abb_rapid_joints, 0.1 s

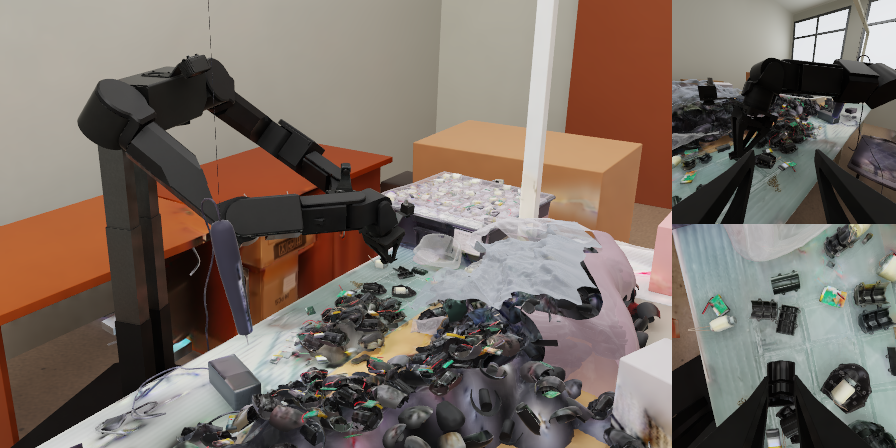R joints -52 -6 41 -45 -37 28 72, 551 91 76, 10 40 -91, 86 -49 -12, 22. L joints 24 -51 -47 83 43 -41 31, 413 183 158, 42 -89 17, -91 -42 7, 54. Camera 1032 -1606 804, -32 88 -34, 94 34 0
T_ROB_R: MoveAbsJ [-52.2,-5.5,41.2,-45.3,-37.0,27.8,71.9], vmax, fine, tool0;
T_ROB_R: g_MoveTo 21.8;
T_ROB_L: MoveAbsJ [23.6,-50.7,-47.3,82.9,43.4,-41.2,31.5], vmax, fine, tool0;
T_ROB_L: g_MoveTo 53.5;

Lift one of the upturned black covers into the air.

T_ROB_R: MoveAbsJ [-51.3,-3.7,40.4,-46.7,-46.0,24.3,74.2], vmax, fine, tool0;
T_ROB_R: g_MoveTo 15.9;
T_ROB_L: MoveAbsJ [24.6,-49.7,-47.7,82.3,44.5,-42.4,30.5], vmax, fine, tool0;
T_ROB_L: g_MoveTo 54.0;
